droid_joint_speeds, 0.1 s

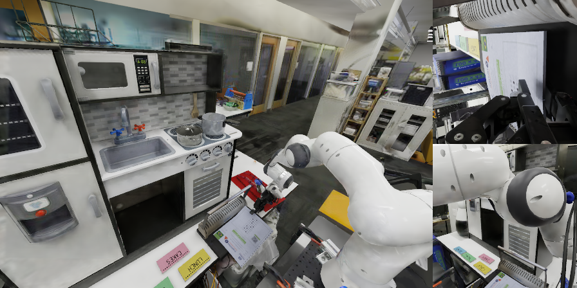R joints -29 81 -12 -77 59 95 103, 462 -136 53, 3 89 -45, -2 -45 -89, 21. Camera 79 524 907, 66 -58 -48, -63 -77 6

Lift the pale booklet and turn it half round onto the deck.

[0.12, -0.37, -0.18, -0.50, -0.09, 0.29, -0.16, 0.75]
